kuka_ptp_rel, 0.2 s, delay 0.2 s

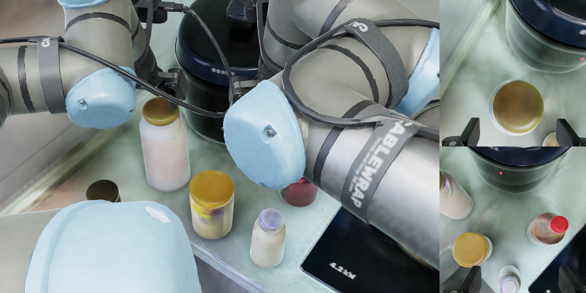R joints -49 -65 -119 -72 79 33, 402 -106 292, 33 0 -94, 11 -99 4, 78. L joints -83 -83 -119 -49 80 18, 512 88 225, 36 -15 -92, -24 -97 6, 77. Camera -119 -4 799, 67 -2 -74, -3 -100 0

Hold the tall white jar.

R: PTP_REL {A1 -0.34, A2 -9.21, A3 7.45, A4 -2.30, A5 3.41, A6 -6.25}
L: PTP_REL {A1 9.51, A2 -1.36, A3 -6.19, A4 1.76, A5 -14.48, A6 19.31}
